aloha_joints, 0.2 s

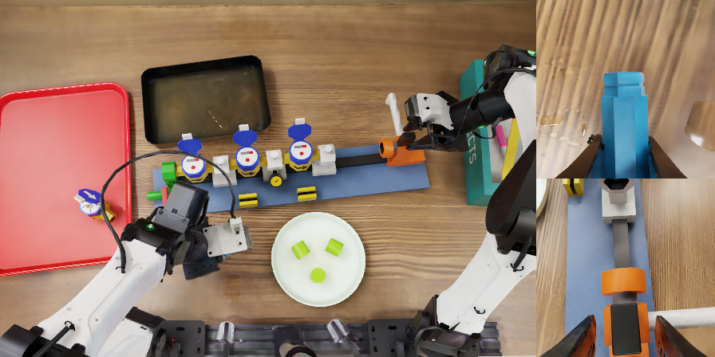R joints -16 120 94 -78 -37 -111, 364 -240 117, -2 64 -77, 100 4 0, 37. L joints -22 70 26 -35 17 52, 162 130 34, 8 -36 -93, -96 -28 3, 24. Camera 24 35 906, 31 0 -95, -1 -100 0
[-0.382, 1.214, 0.458, -0.605, 0.301, 0.906, 0.26, -0.273, 2.089, 1.647, -1.367, -0.651, -1.942, 0.39]

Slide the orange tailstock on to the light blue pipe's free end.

[-0.408, 1.105, 0.703, -0.796, 0.257, 0.919, 0.13, -0.273, 2.089, 1.647, -1.367, -0.651, -1.942, 0.38]
